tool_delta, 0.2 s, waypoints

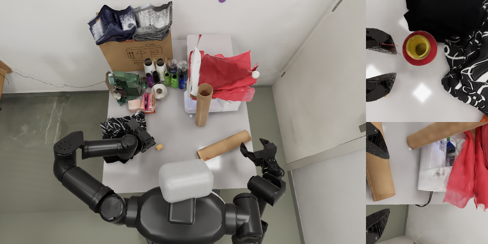R 357 1153 310, -16 58 80, 98 -1 20, 92. L -201 1296 302, -5 100 4, 80 1 60, 36. Camera 1337, 0 94 33, 100 0 0

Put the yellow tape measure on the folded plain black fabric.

L491523477499492508529
